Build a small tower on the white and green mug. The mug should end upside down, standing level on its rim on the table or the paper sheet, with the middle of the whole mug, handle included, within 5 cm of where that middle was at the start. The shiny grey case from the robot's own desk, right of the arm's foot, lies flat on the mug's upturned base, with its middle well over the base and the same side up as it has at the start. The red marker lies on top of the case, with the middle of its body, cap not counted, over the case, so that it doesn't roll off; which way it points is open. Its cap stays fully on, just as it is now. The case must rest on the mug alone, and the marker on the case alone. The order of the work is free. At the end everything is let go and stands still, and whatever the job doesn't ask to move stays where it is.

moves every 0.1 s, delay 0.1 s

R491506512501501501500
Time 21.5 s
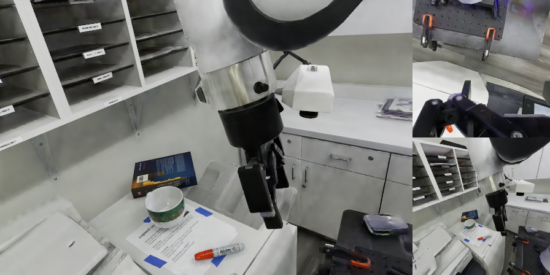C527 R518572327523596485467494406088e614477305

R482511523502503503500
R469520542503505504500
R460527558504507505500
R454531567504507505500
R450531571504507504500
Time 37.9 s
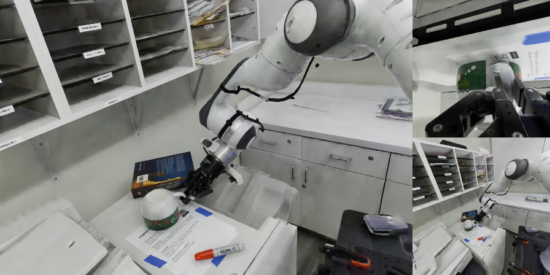C527 R461644424428558461548500412018e559520387

hold
hold
hold
R500501499500500500524
R500500499500500500524
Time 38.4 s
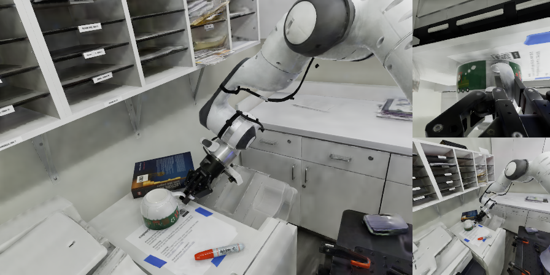C527 R460644424428558461548500412018e559520387

R507494502500500500524
R513485506500500500516
R527471511501501498507
R540458513502501496500
R560447506506504488506
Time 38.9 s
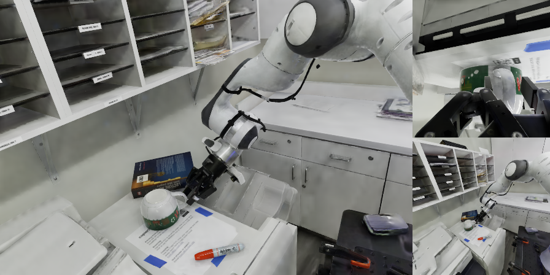C527 R463645427428559463546500411043e560519386

R576441495508506480505
R588440483510508472509
R594441474512510467505
R597445468512511465510
R598449464512512464505
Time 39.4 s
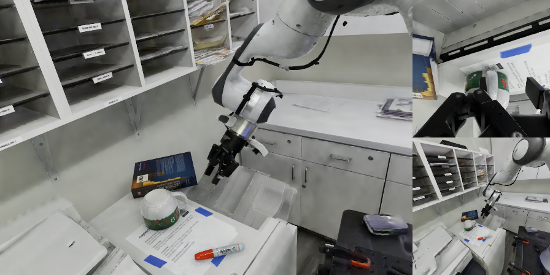C527 R484632433440576474540500408053e564501376

R599455461512513463510
R599460460511513463505
R598466457511514463512
R597470456511515464507
R595477454510515464511
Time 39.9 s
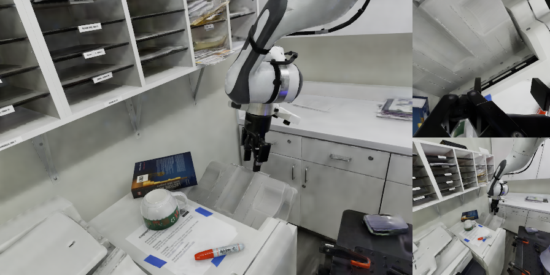C527 R522619426487599494527498404068e570480350

R593482452509516464505
R591488448507516463508
R589492448506516462500
R587498447504515467500
R584503446504515471500
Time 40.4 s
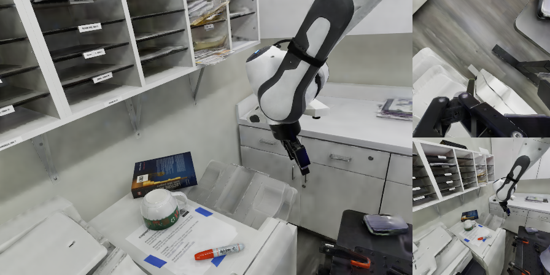C527 R555616413536593501510497401079e577474338

R581510444503515479500
R581514443502514485500
R571514449502513492500
R561512454502511496500
R541507465503508499500
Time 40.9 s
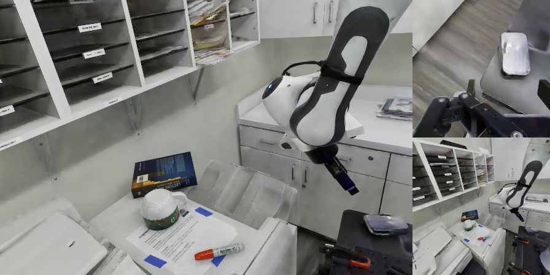C527 R583623397558582494494497400079e579474337

R528503472503506501500
R515499480503504502500
R509496485503503502500
R506495489503502501500
R505495490503502501500
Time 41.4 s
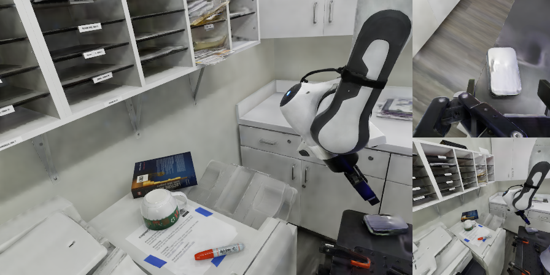C527 R591626391558581491488497401079e581474337

R505495490503501501500
R505495490503501501500
R504495491503501501500
R502495494
R501496497
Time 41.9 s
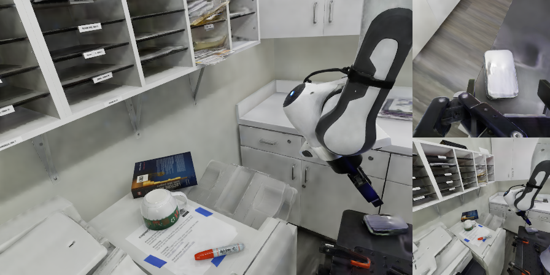C527 R592625389558581492487499401079e582473334

R499498500
hold
R499501502
R499502502
R500502501
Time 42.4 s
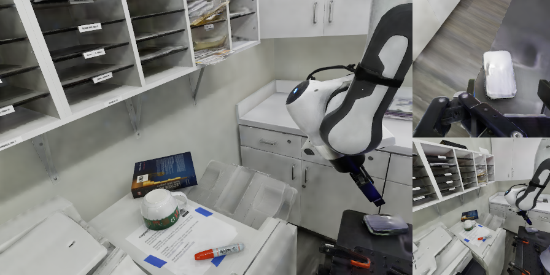C527 R592624388557582493487501401079e584472331

R500502501
R500502501
R500502501
R500502501
R500502502
R500501503
R499500503
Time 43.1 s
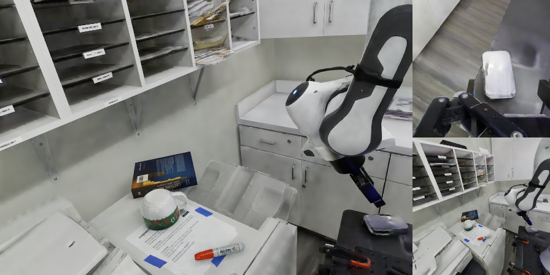C527 R592625388557582493487500401079e583472332

R500500503
hold
hold
hold
hold
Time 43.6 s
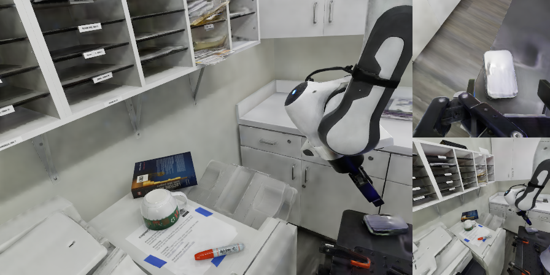C527 R592625389557582493487500401079e583473333

R505510497500498500500
R511521495500496500500
R517536491499494501500
R522546486498493501500
R521549486498495501500
R518548487498497501500
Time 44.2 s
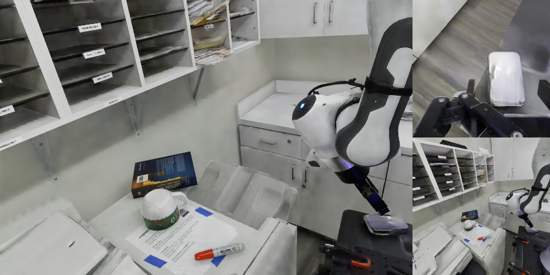C527 R596633388558582498495501400079e581475341

R513540491
R510533497
R507524502
R505517504
R504510503
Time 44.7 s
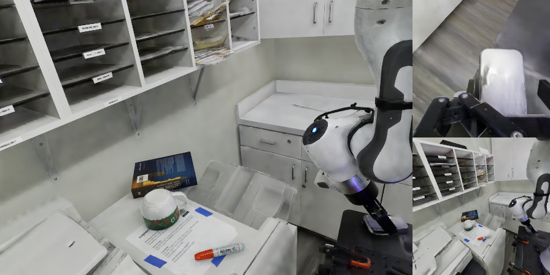C527 R600646385557582498497499400079e578481356

R503505503
R503502502
R503500502
R503499501
R503499501
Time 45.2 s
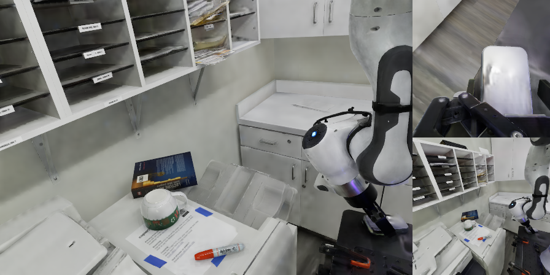C527 R601648385557582498497499400079e577483359

R502499501
hold
hold
hold
hold
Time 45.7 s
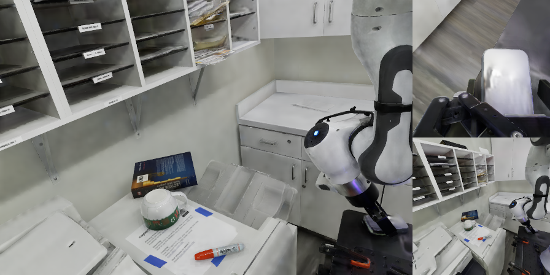C527 R602648386557582498496499400079e577483359

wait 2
R499499500500500499460
R500500500500500500460
R500499500500500500460
R501499500500500500460
R501499499500500500460
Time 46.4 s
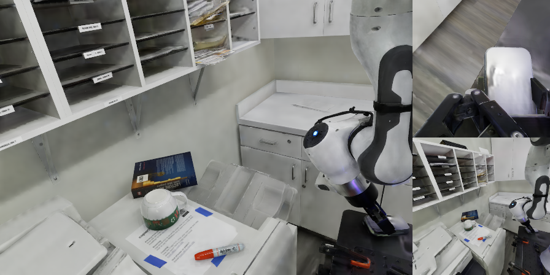C527 R601648386557582498497500400058e577483359

R500499499500500500460
R500499499500500500460
hold
R496488499
R493476500
R481459501500502500490
R472444501499504499490
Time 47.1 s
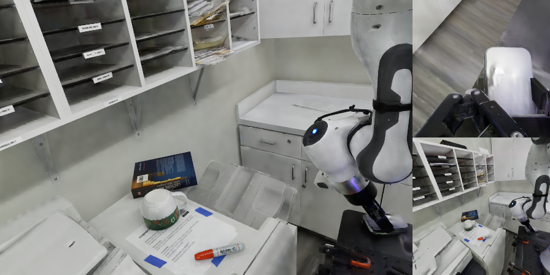C527 R601648387557582498496500400058e577483358

R452442506499511499490
R436446510499518499490
R423456515498524500490
R415466522497527500490
R413474526496529500490
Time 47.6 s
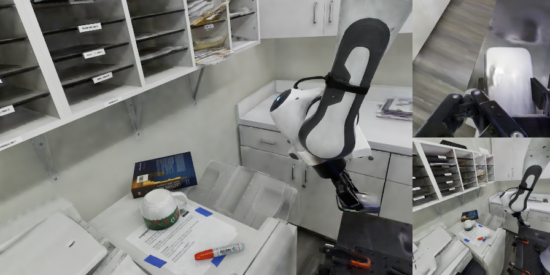C527 R583630390556582489477503403058e577475341

R412479528496530500490
R410484528496532499490
R408488527495533498490
R405490526495535498490
R403491525495536499490
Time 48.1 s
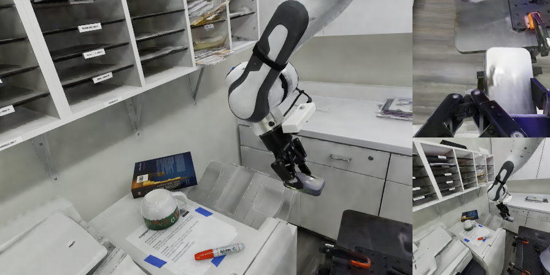C527 R548618401544584469439502421058e568480348

R402493524495536499490
R401494523494537499490
R401496520494537499490
R402498518494537500490
R404501515494537500490
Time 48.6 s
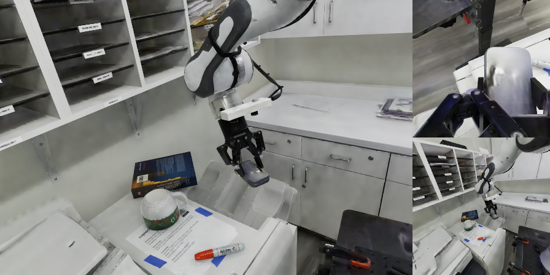C527 R514613410524584452410501457058e557490360

R405503513494537500490
R408506510495537500490
R409507508495537500490
R411509507495537500490
R411511507496537501490
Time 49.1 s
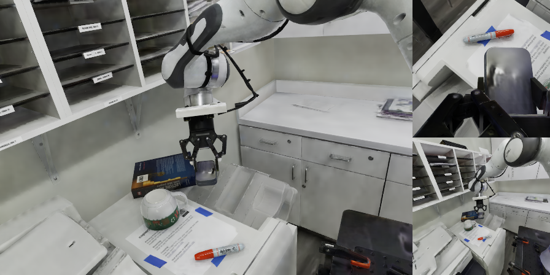C527 R482613414499584446400501503058e548500367

R411512506496537502490
R412513506496538502490
R419519505496535502490
R426526504496532501490
R449531503496522501490
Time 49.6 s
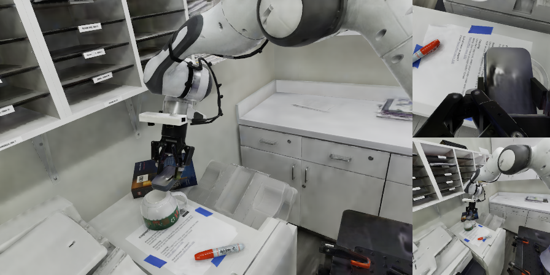C527 R452616417474584452412499547058e542507368

R468534502496513501490
R482530502496507502490
R489525502496505502490
R490517501496503502490
R491512500497503503490
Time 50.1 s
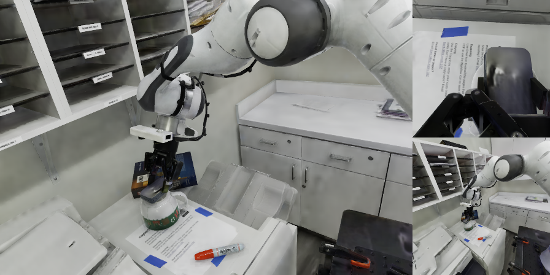C527 R444626417469584456418501558058e537513369

R491507500497502503490
R491505500497502503490
R491504499497502503490
R491504499497502503490
R492504498496502503490
R492504498496502503490
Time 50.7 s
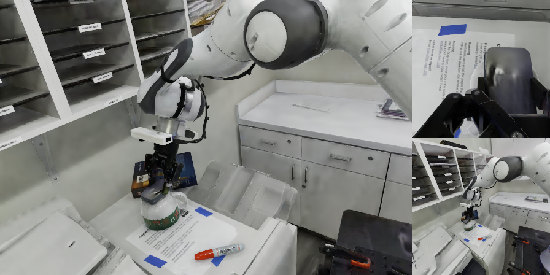C527 R444627418468584456419500559058e536514369

R493504498497501502490
R496503499
R498501500
hold
R500498500
